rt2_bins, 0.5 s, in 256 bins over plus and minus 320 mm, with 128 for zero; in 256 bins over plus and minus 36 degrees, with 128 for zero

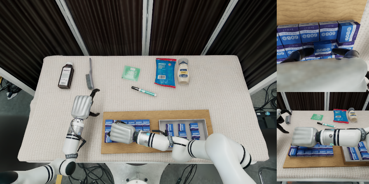R 347 89 46, 25 18 -95, -3 98 18, 38, tips -3 95 121, -14 130 140, -19 78 87, -34 80 74, -52 78 70. L 480 196 90, 41 -56 -72, 85 -4 52, 105, tips 9 67 142, 20 161 140, 24 79 86, 38 78 74, 53 77 64. Camera 198 -2 873, 40 0 -92, 1 -100 0

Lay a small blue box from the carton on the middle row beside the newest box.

0 129 134 129 144 129 128 145 128 128 128 128 128 128 128 128 128 128 128 128 128 128 128 128 128 128 128 128 128 0 128 128 128 128 128 128 128 128 128 128 128 128 128 128 128
